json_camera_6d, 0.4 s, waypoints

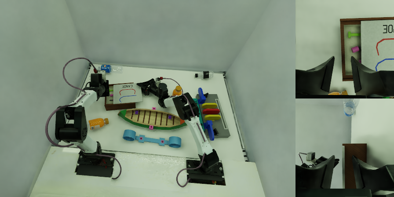R -62 -91 1124, -79 -51 33, -2 56 83, 41. L -289 -39 1026, -7 -18 98, 100 -6 6, 39. Camera 944, 2 -56 -83
{"right": {"position": [-0.062, -0.091, 1.124], "rotation": [0.611, -0.647, 0.456, -0.018, 0.565, 0.825], "gripper": 0.041}, "left": {"position": [-0.289, -0.039, 1.026], "rotation": [-0.047, -0.981, -0.186, 0.996, -0.059, 0.063], "gripper": 0.039}}

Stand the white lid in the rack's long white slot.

{"right": {"position": [-0.062, -0.092, 1.124], "rotation": [0.611, -0.648, 0.455, -0.019, 0.563, 0.827], "gripper": 0.000}, "left": {"position": [-0.289, -0.040, 1.026], "rotation": [-0.047, -0.981, -0.188, 0.996, -0.059, 0.062], "gripper": 0.040}}
